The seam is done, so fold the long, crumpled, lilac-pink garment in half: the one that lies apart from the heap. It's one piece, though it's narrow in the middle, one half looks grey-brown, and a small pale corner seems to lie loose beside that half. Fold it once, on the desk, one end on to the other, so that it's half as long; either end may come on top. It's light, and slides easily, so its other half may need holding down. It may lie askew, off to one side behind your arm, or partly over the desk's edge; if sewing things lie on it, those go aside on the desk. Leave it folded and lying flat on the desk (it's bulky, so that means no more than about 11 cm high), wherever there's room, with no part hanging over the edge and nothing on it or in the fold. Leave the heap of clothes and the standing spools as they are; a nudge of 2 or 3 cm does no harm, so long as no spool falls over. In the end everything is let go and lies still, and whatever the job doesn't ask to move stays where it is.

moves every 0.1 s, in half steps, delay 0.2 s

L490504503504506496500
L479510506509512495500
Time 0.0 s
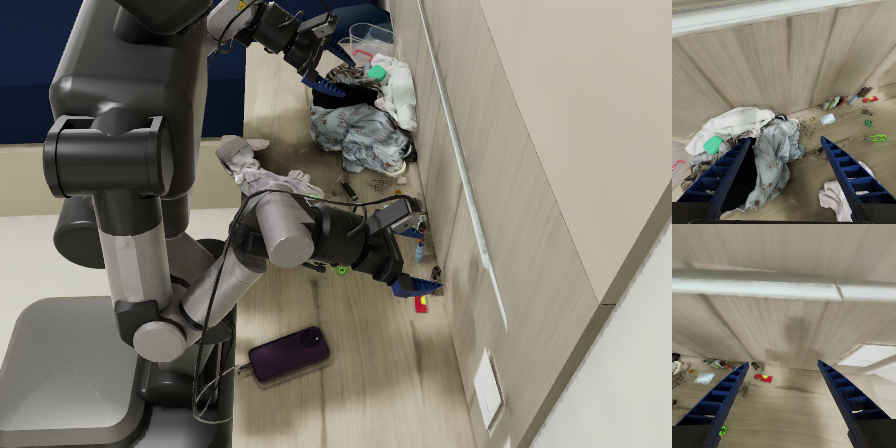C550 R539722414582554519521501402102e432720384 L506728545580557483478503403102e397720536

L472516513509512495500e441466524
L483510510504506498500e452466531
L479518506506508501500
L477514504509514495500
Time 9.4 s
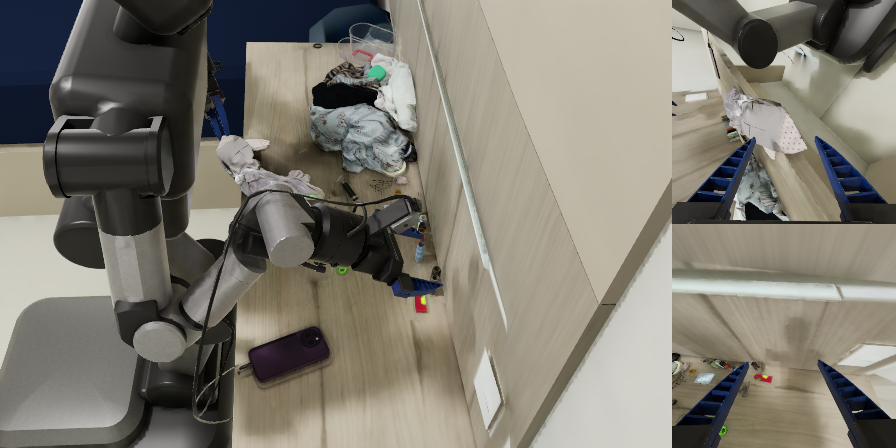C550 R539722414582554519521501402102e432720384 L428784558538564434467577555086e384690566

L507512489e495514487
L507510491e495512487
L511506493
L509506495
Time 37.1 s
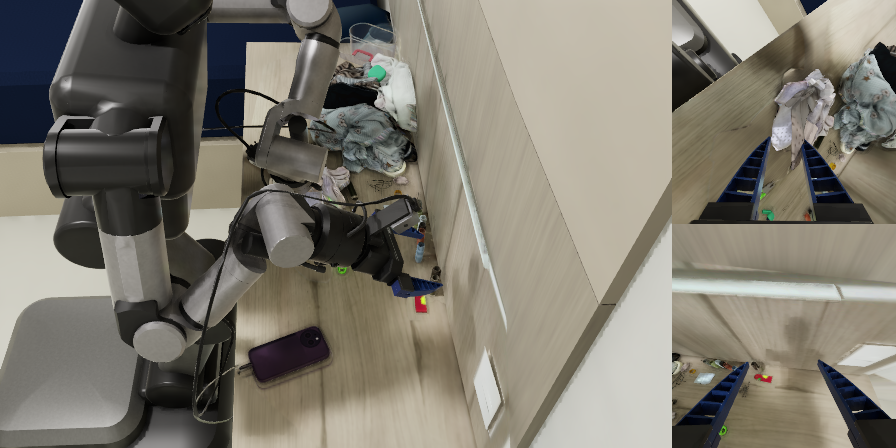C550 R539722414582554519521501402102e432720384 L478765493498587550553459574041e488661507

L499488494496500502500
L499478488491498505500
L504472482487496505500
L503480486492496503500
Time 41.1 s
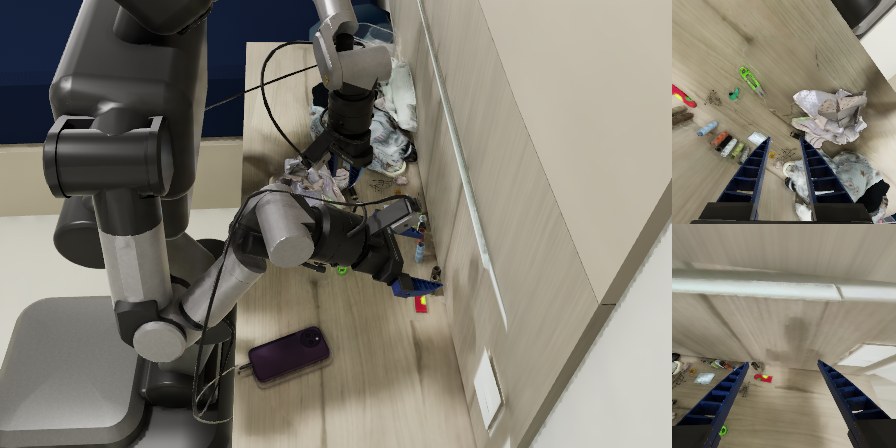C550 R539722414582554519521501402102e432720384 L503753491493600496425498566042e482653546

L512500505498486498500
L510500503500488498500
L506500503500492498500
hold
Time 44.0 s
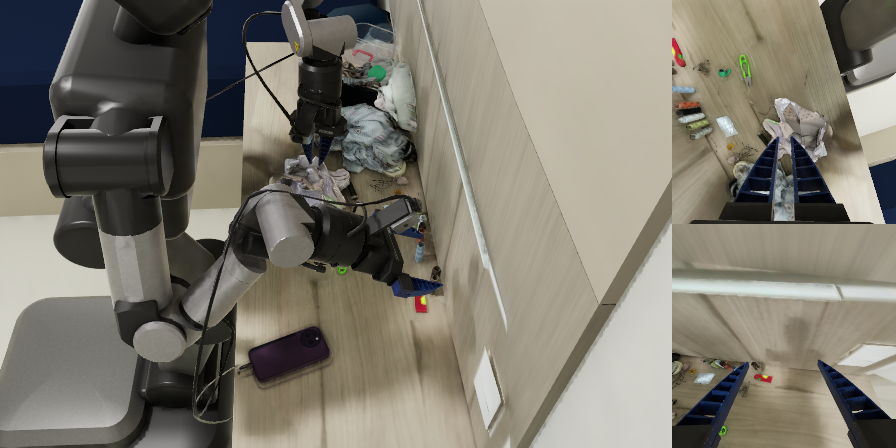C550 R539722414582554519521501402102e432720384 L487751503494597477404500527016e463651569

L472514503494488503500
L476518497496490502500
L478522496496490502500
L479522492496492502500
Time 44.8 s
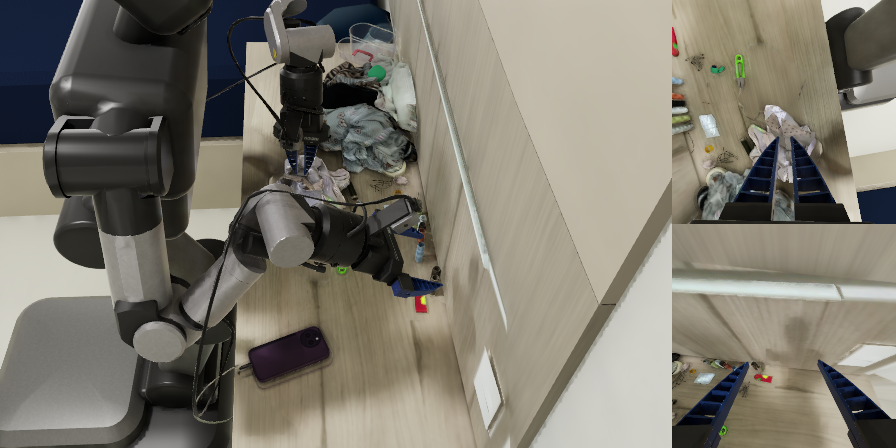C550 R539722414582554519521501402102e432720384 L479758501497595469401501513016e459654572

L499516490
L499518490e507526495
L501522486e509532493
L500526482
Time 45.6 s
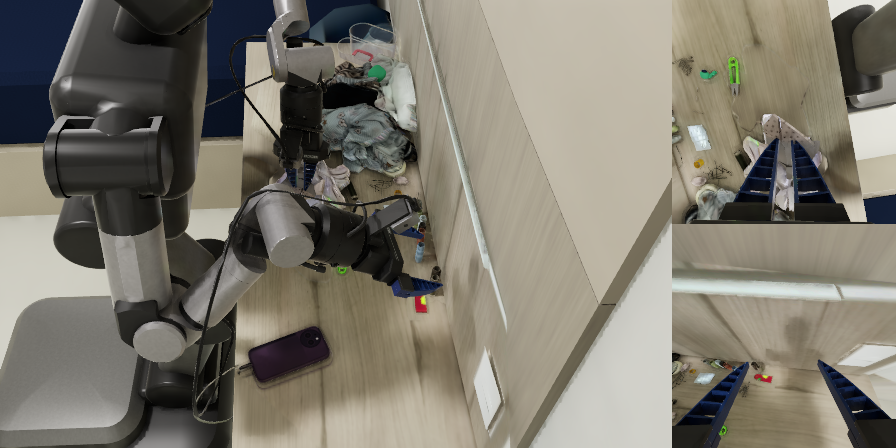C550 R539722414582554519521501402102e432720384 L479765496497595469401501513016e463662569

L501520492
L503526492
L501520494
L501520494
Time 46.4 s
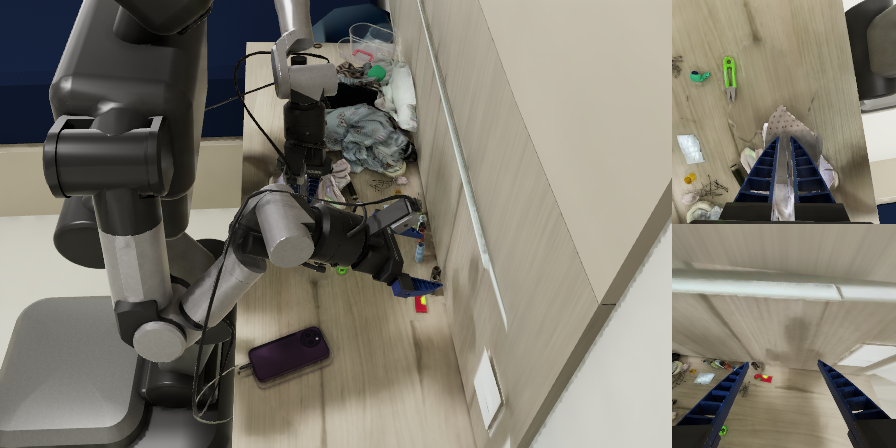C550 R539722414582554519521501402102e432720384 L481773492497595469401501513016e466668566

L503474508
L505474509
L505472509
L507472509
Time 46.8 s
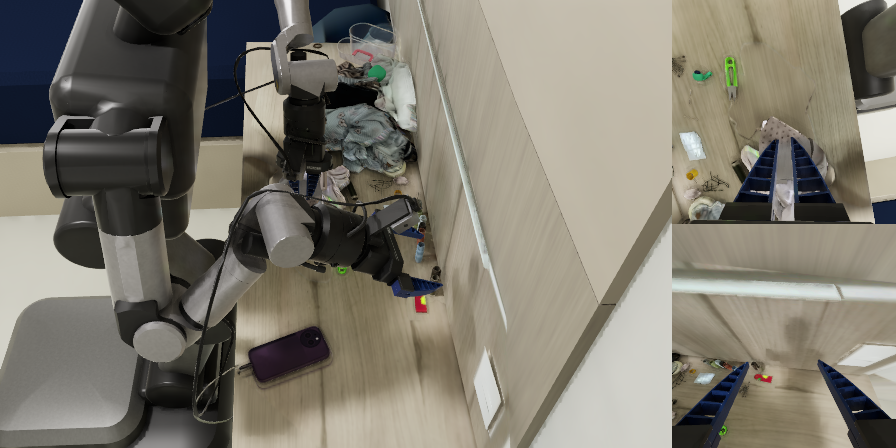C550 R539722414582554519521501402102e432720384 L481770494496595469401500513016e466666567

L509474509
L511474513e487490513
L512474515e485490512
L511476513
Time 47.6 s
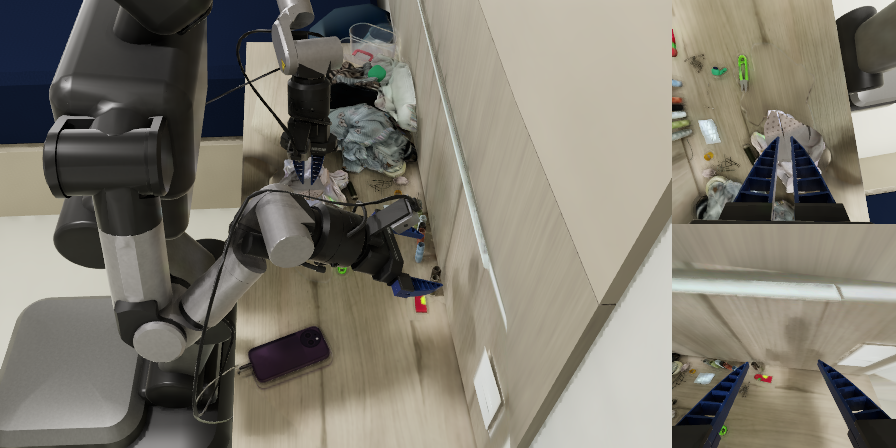C550 R539722414582554519521501402102e432720384 L483761498496595469401500513016e462660571

L518478518
L518478516
L518478518
L518478518
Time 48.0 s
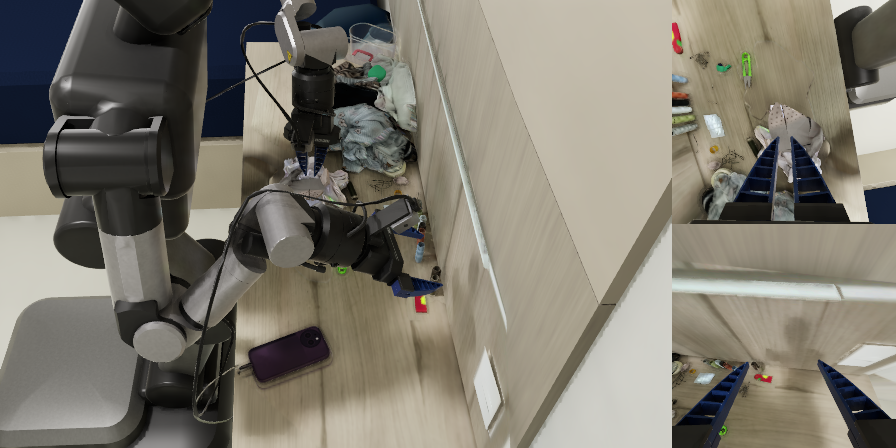C550 R539722414582554519521501402102e432720384 L485757502495595470401499513016e460657572

L513486511
L517492512506498499500
L520494516508500499500
L525494515508502497500
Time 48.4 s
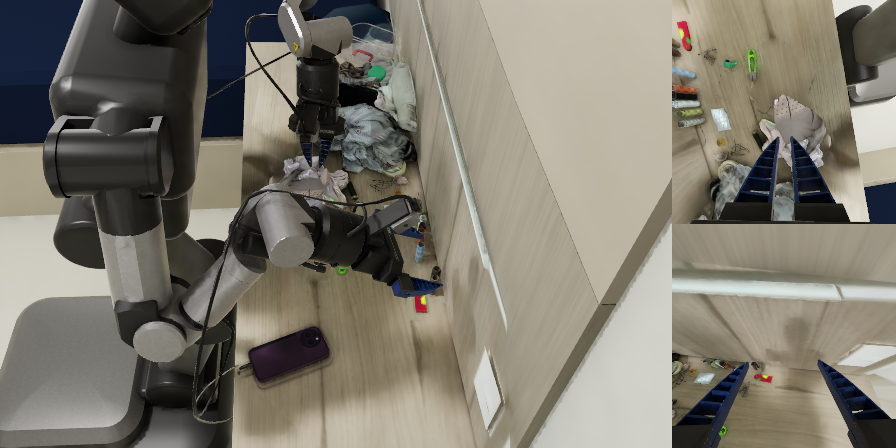C550 R539722414582554519521501402102e432720384 L488754505496595470401499513016e459655573

L521496514506500499500
L519496512506500499500
L517496512
L517496508504500498500
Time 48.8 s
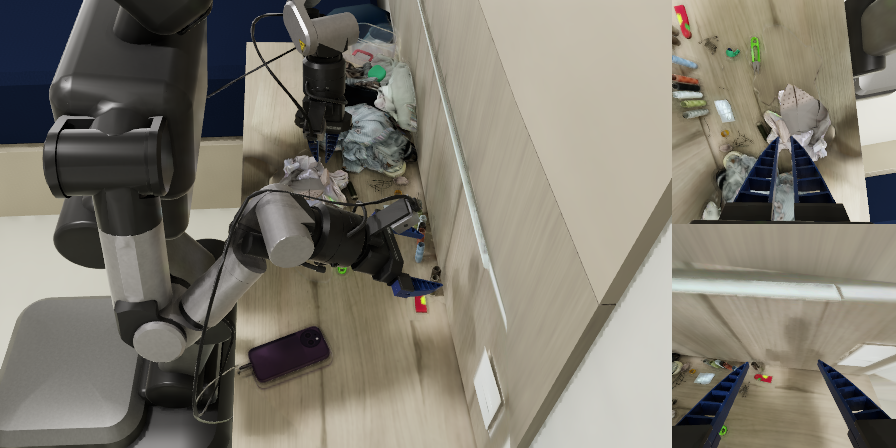C550 R539722414582554519521501402102e432720384 L492754508497597476401500513016e460654572

L515498508506500499500
L514498505
L511498507504500498500
L509498507
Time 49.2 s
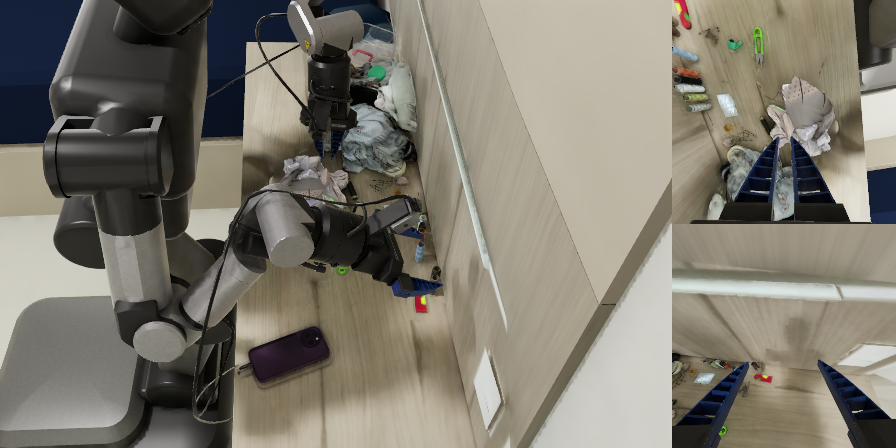C550 R539722414582554519521501402102e432720384 L494753510497598479401500513016e461654571

L510498505
L508498505504500500500
L508498505
L510498505e502510498
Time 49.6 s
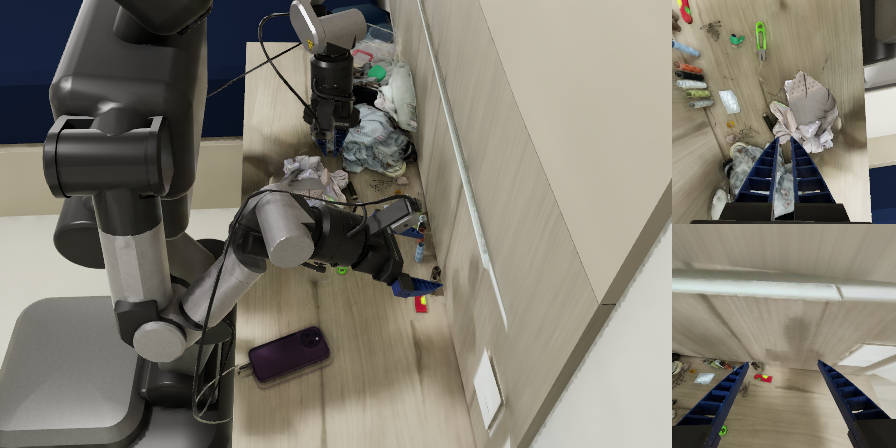C550 R539722414582554519521501402102e432720384 L496753512498598481401500512016e462654570

L509498507504500500500
L508500505
L508500503502502498500
L510498505502502498500
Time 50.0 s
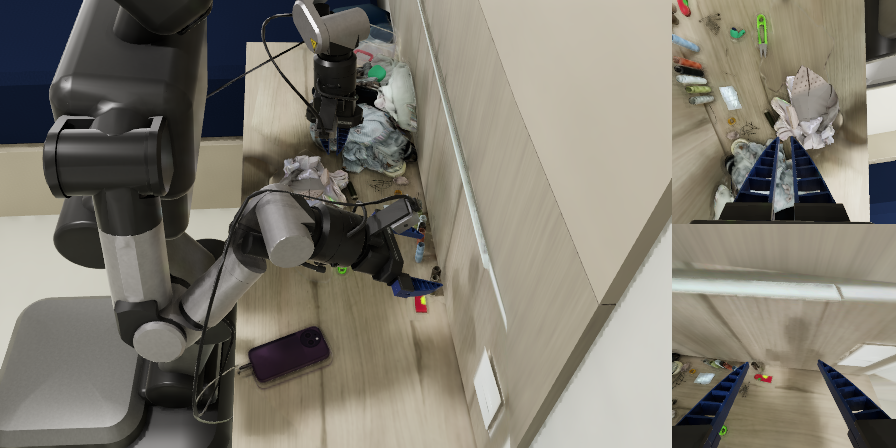C550 R539722414582554519521501402102e432720384 L497753513498599483401500512016e462654570

L510498505504500500500
L510498505
L506498503
hold
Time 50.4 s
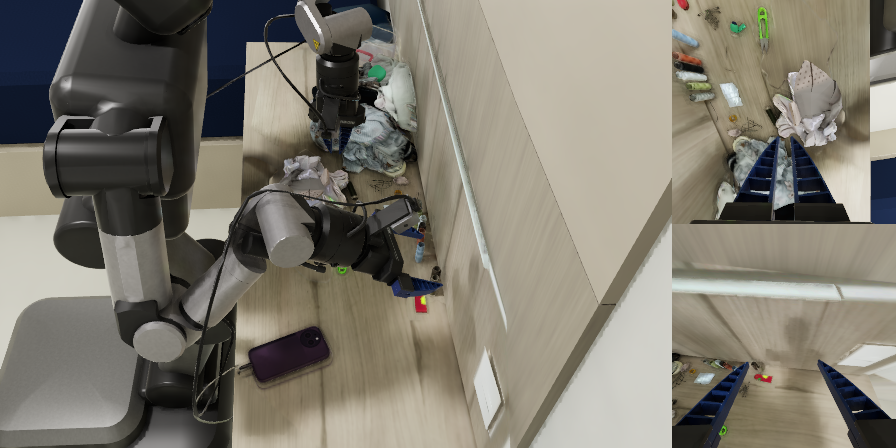C550 R539722414582554519521501402102e432720384 L499753514498599485401500513016e463654570

hold
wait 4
L501506508
L498514518498500500500
L496518524
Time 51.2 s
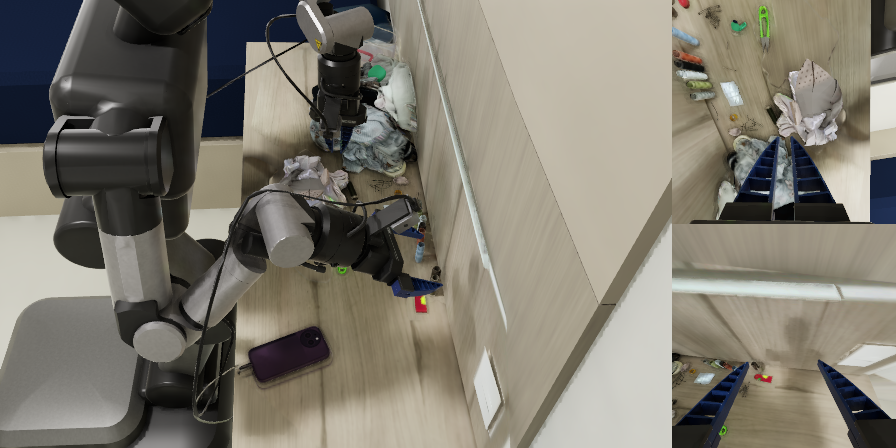C550 R539722414582554519521501402102e432720384 L500753515498599486401500513016e463655570

L494516519
L494516519498500502492
L496518524496500502492
L493522527
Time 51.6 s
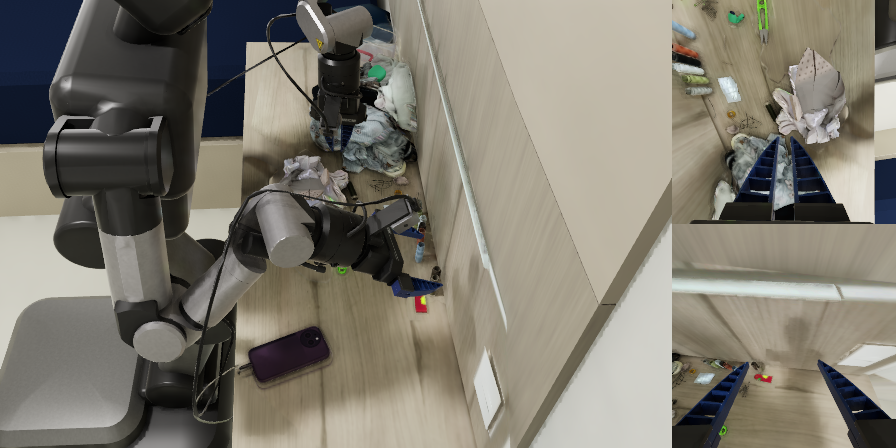C550 R539722414582554519521501402102e432720384 L500755518498599485401500513016e461655571

L493522525496498502500
L493522525
L493520527
L494516519498500502500
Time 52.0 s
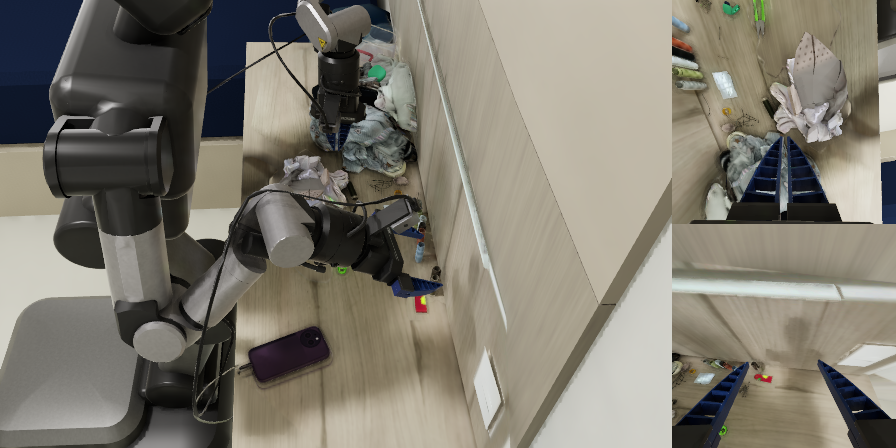C550 R539722414582554519521501402102e432720384 L499759523498598482401500513007e458656573

L494516521
L494520523496498502500
L493522525
L493520527
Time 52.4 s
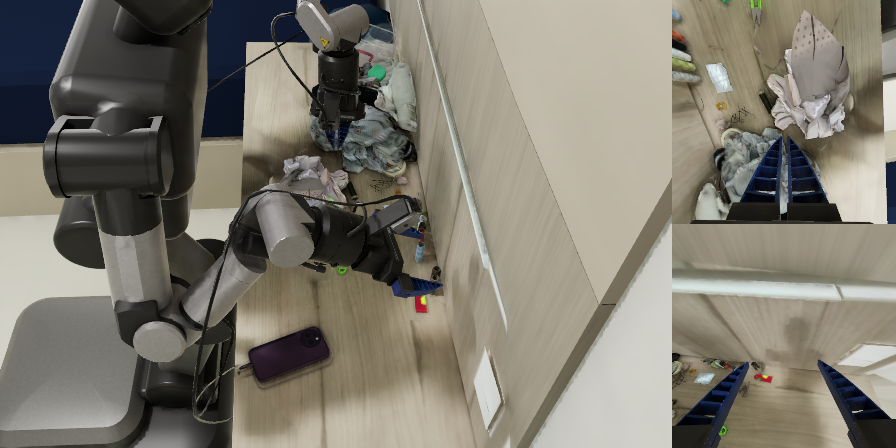C550 R539722414582554519521501402102e432720384 L499761527498598480401500514007e457657574

L493520525498498502500
L493520527496498502500
L494518523
L494522515498498502493
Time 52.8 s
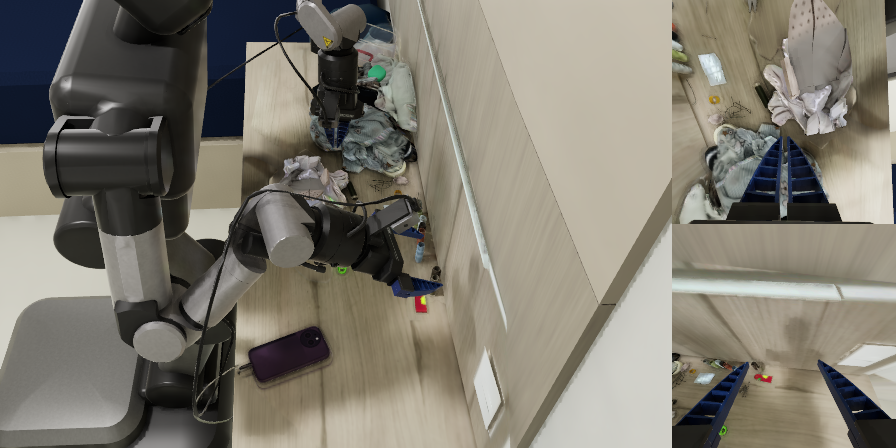C550 R539722414582554519521501402102e432720384 L498765532497597478401500514007e455658575

L493528509498500500493
L493532507
L491528507
L494528501e498526500
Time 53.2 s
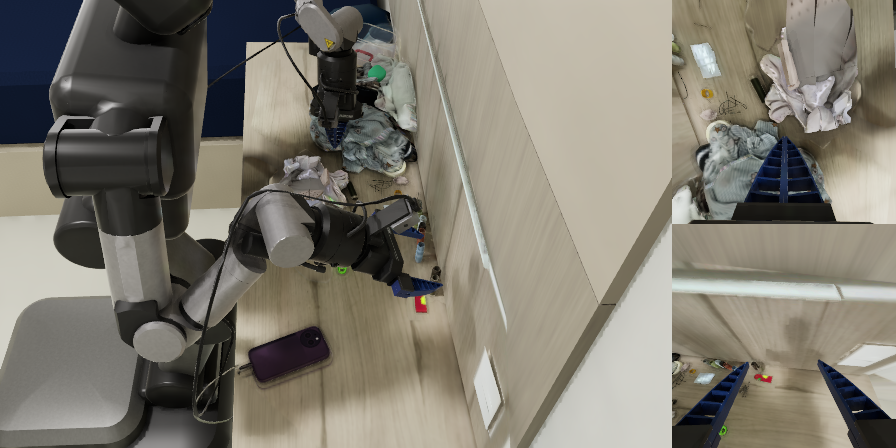C550 R539722414582554519521501402102e432720384 L498768534498597476401501513000e454660576

L494532499e500528498
L492532495
L494526497
L490528497
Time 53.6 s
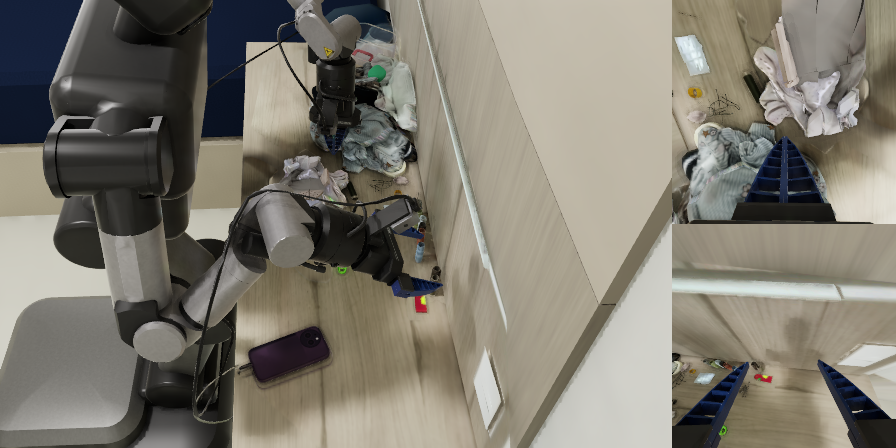C550 R539722414582554519521501402102e432720384 L498774535498597476401501513000e454665575

L490530497
L488530497
L492518499
L488514497
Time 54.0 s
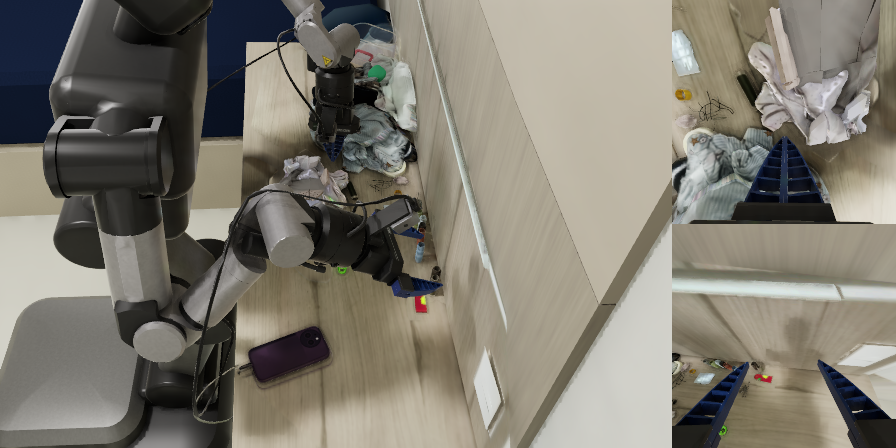C550 R539722414582554519521501402102e432720384 L497779534498597476401501513000e455667574

L484514496
L481516494
L481510494
L481506492
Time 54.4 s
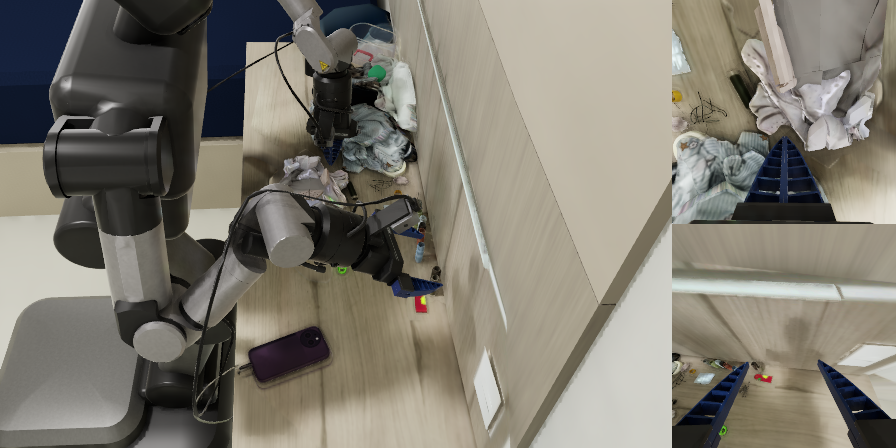C550 R539722414582554519521501402102e432720384 L495782534498597476401501513000e455669574

L481504494
L482504496
L484504496
L486502497
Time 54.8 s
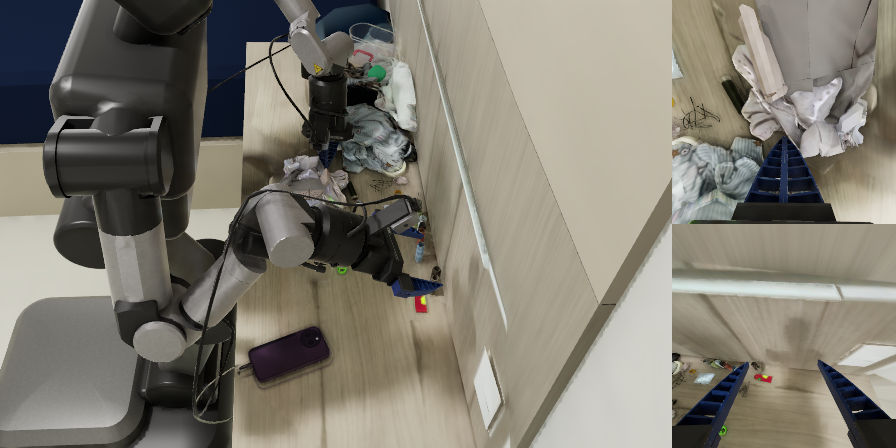C550 R539722414582554519521501402102e432720384 L493783532498597476401501513000e454669574

L486502499
L486502499
L484504498
L486504497
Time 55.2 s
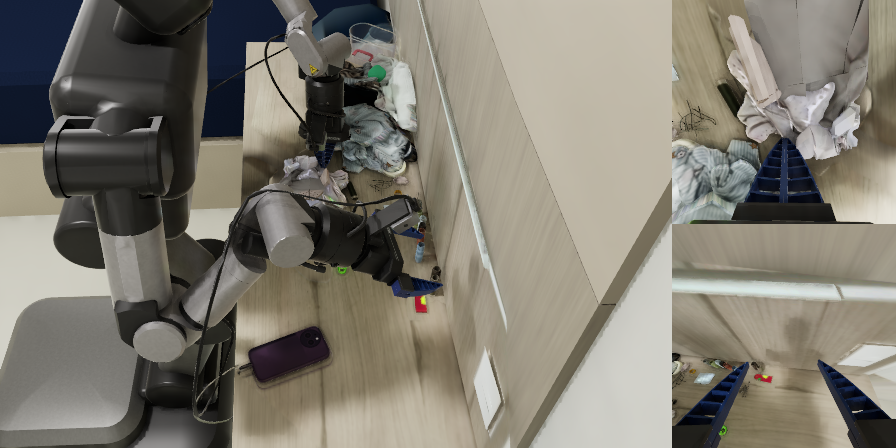C550 R539722414582554519521501402102e432720384 L491783531498597476401501513000e454668575

L486504497
L486502497
L484502498
L486502499
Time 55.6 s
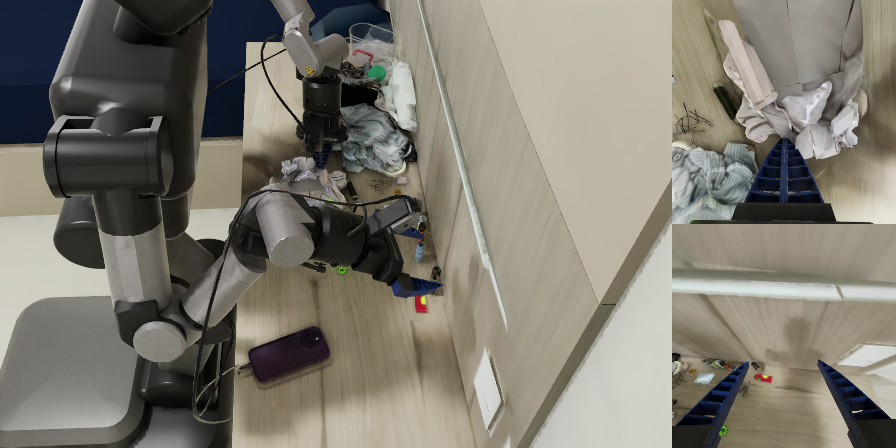C550 R539722414582554519521501402102e432720384 L489783530498597476401501513000e453668575

L486504497
L488504497
L490502499
L492502501
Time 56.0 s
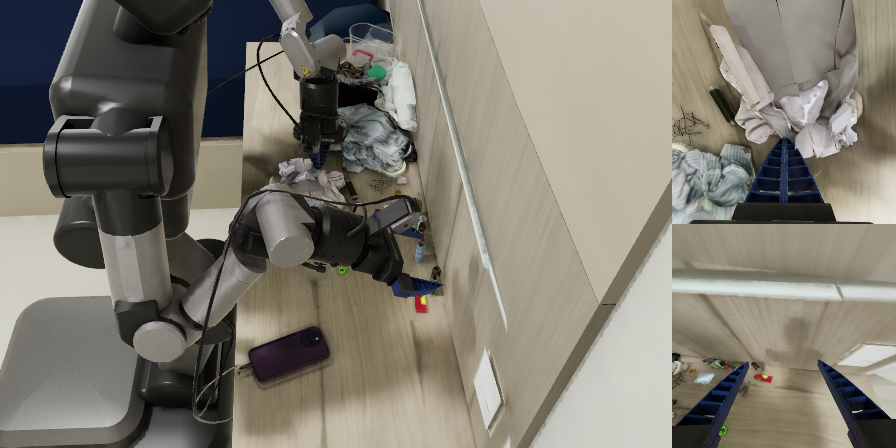C550 R539722414582554519521501402102e432720384 L488783530498597476401501513000e453668575

L494502501
L494504501
L494504501
L496502500
hold
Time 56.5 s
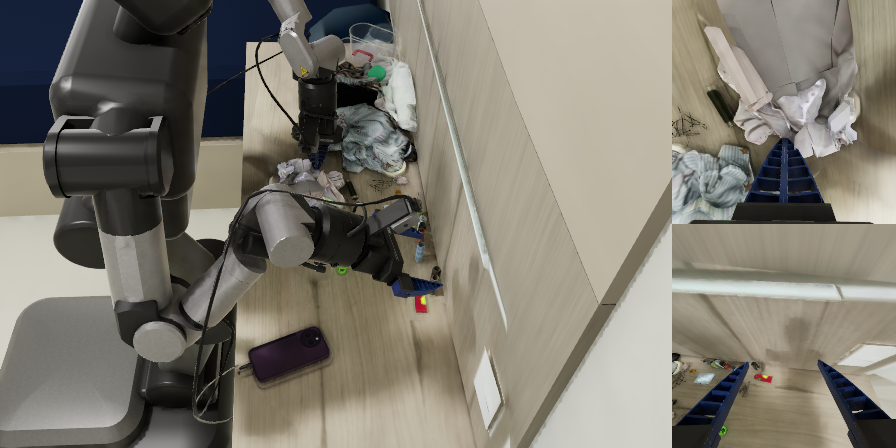C550 R539722414582554519521501402102e432720384 L487783530497597476401501513000e453668576

hold
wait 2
L504490504
L509480509
L515474512
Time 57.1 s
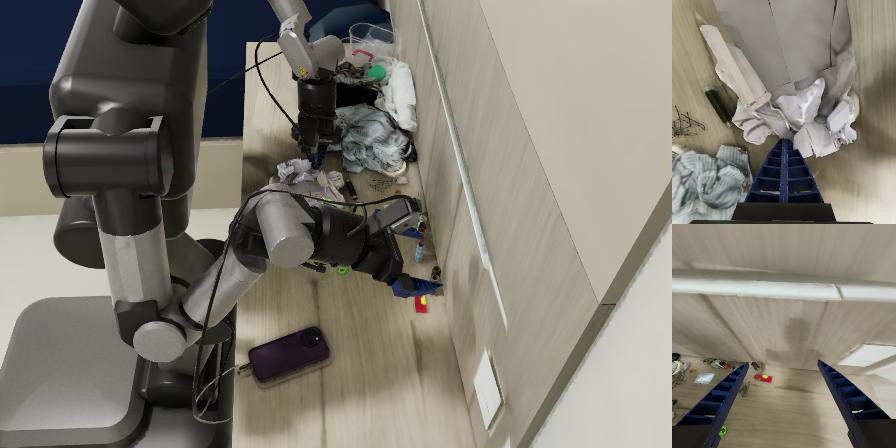C550 R539722414582554519521501402102e432720384 L487783530497597476401500513000e453668576

L517472508
L515472510
L515470510
L513476507
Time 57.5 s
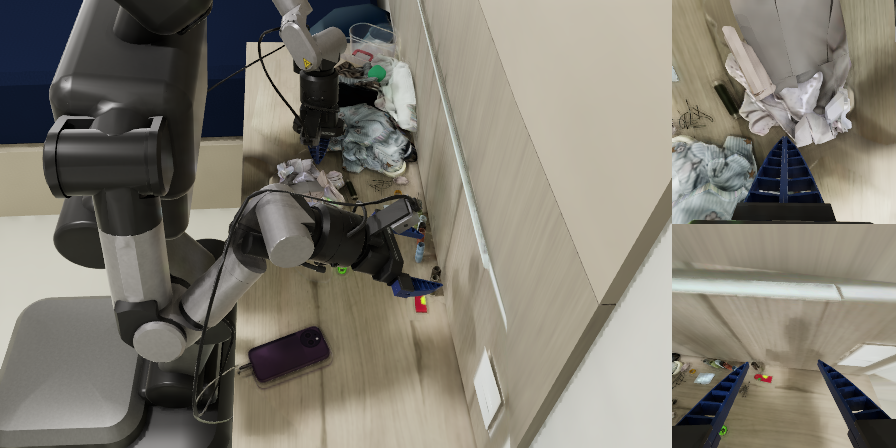C550 R539722414582554519521501402102e432720384 L488779532497597476401500513000e452665577

L512476505
L511474507
L513470509
L513470509
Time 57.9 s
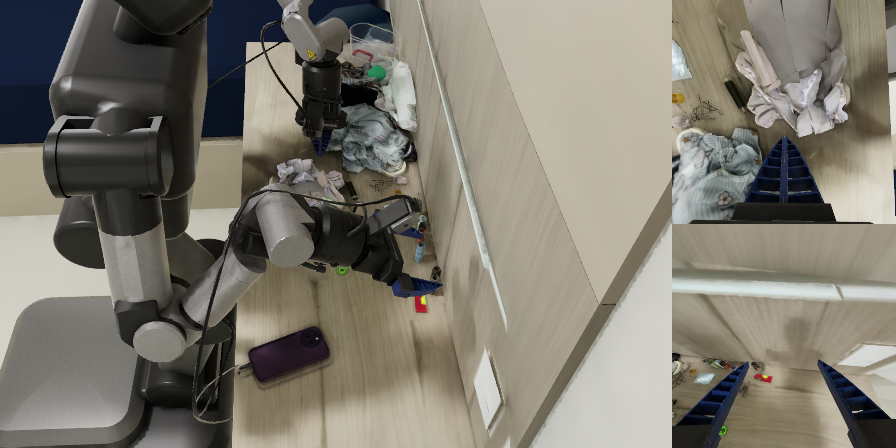C550 R539722414582554519521501402102e432720384 L489774534497597476401500513000e450662577

L513470509
L513470509
L511478507
L510478505498500500514
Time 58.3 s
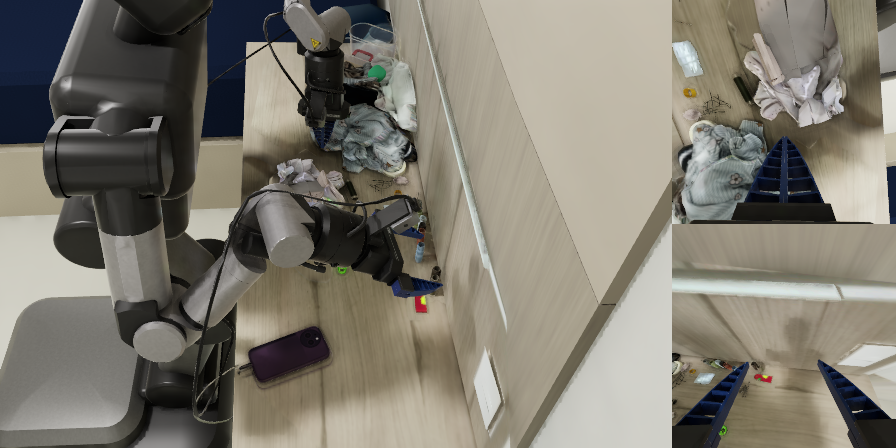C550 R539722414582554519521501402102e432720384 L491769536497597476401500513000e449659578

L509472507498502500510
L515468512500502498506
L515470510
L513470507
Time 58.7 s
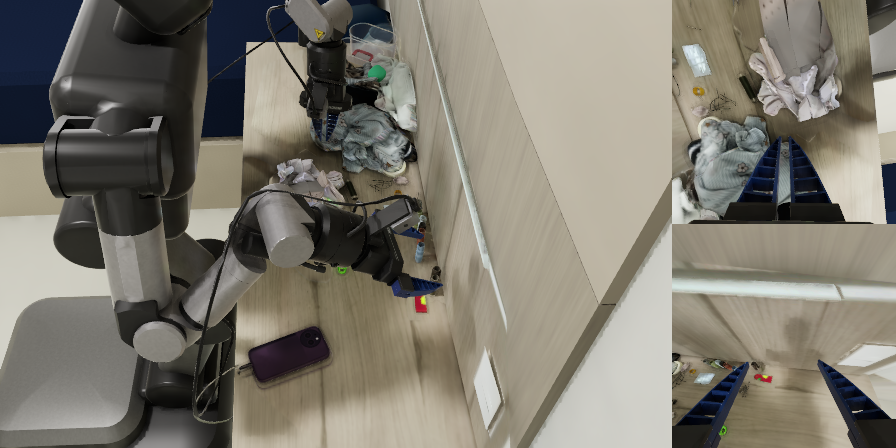C550 R539722414582554519521501402102e432720384 L492764538496597476401500514010e448657579

L513470509
L513470509500502500500
L513474507
L513472507500504498520
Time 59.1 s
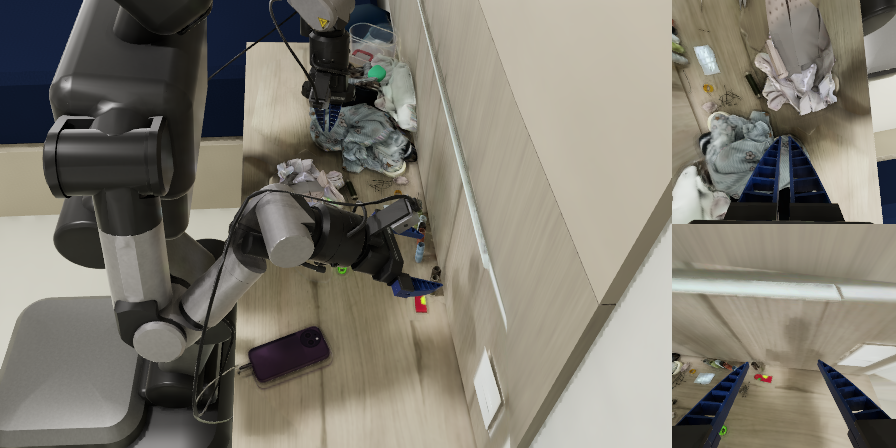C550 R539722414582554519521501402102e432720384 L493759540496597476401499515010e447654579

L511470507500504498520
L513468507500504498511e492498503
L513470507e494500503
L511472509500504500500
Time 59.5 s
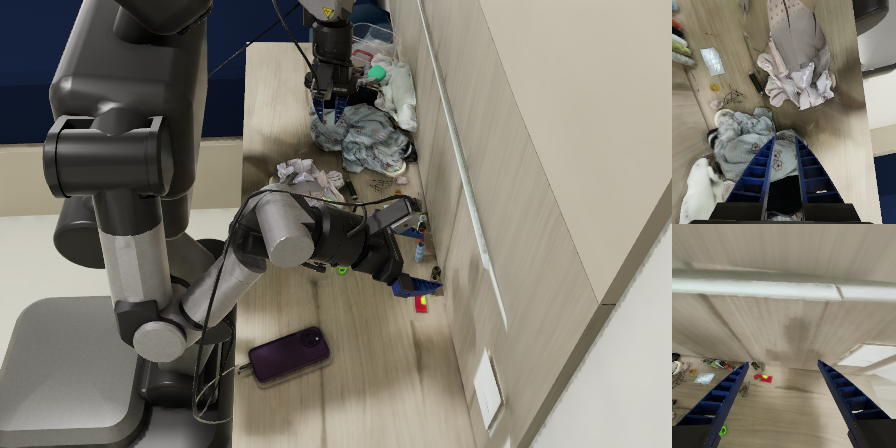C550 R539722414582554519521501402102e432720384 L495754541495597476401499517028e446652579

L509472509
L514472505498504498500
L513472507498504498511
L511470507500504498511
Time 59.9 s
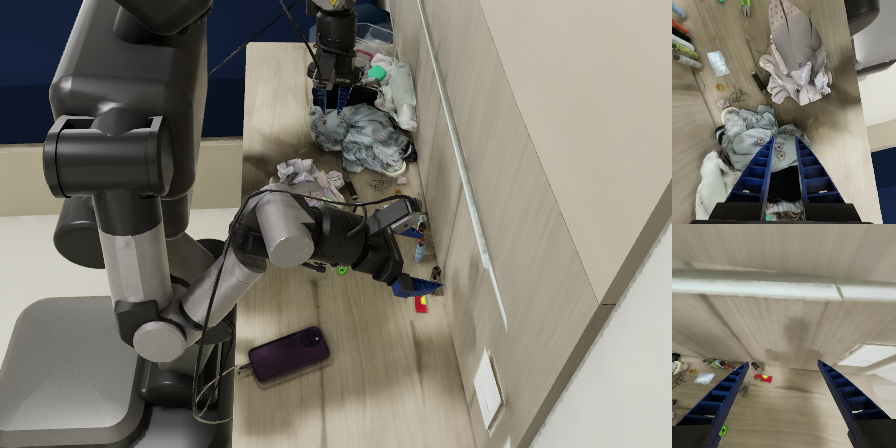C550 R539722414582554519521501402102e432720384 L496749543494597476402499520029e445652580

L513468507500504498506
L510478503
L508490501
L504494500
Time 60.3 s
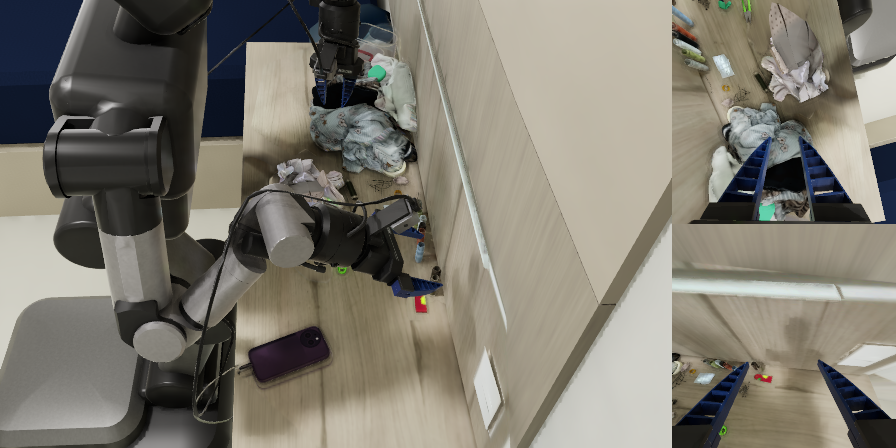C550 R539722414582554519521501402102e432720384 L498744544494597476403500523039e445650580

L504496500
L504496500
L504496498
L502496498
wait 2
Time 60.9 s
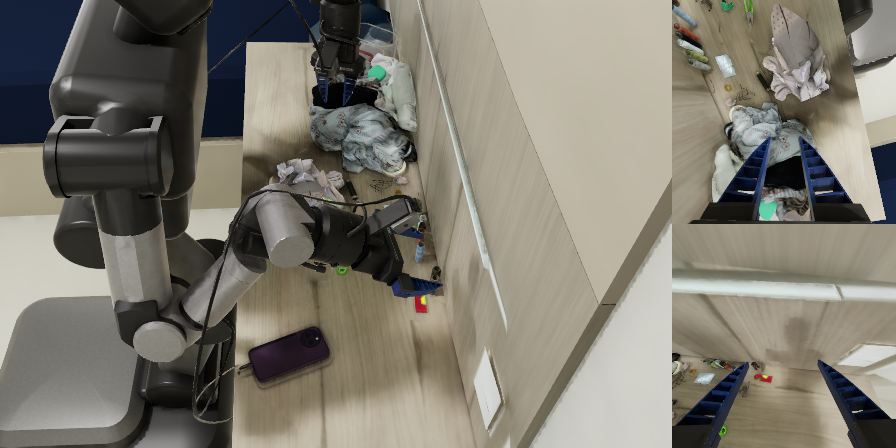C550 R539722414582554519521501402102e432720384 L498743544494597476403500523039e445650580

hold
hold
hold
hold
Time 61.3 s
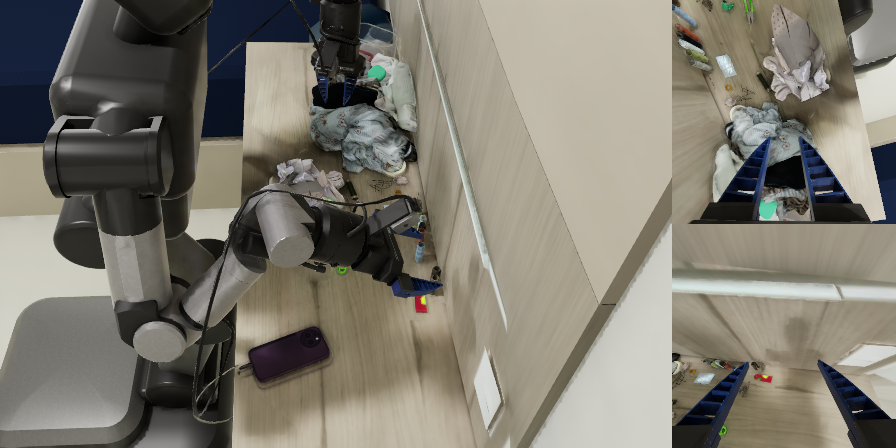C550 R539722414582554519521501402102e432720384 L498743544495597476403500523039e445650580

hold
hold
hold
hold
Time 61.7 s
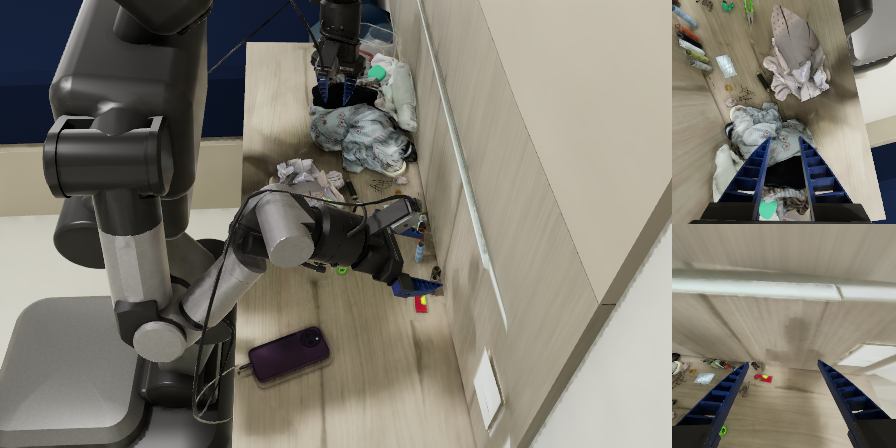C550 R539722414582554519521501402102e432720384 L498743544495597476403500523039e445649580

hold
hold
hold
